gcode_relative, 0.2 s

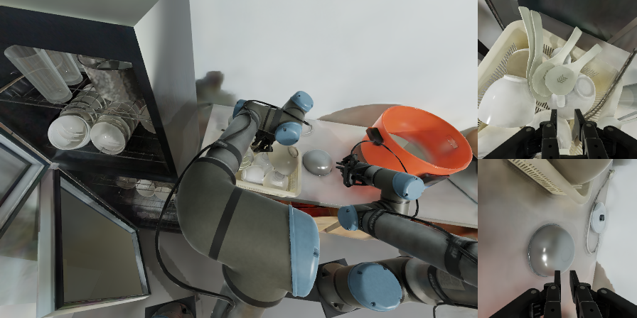R 431 -464 160, 71 -3 -71, 71 -4 71, 16. L 579 -104 163, 15 34 -93, 98 5 18, 27. Camera 88 148 838, 53 -20 -82, -20 -97 10

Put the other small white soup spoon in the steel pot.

T2 G91 G1 X-0.7 Y-1.5 Z-1.8 A0.4 B0.4 C-0.7 S26.7
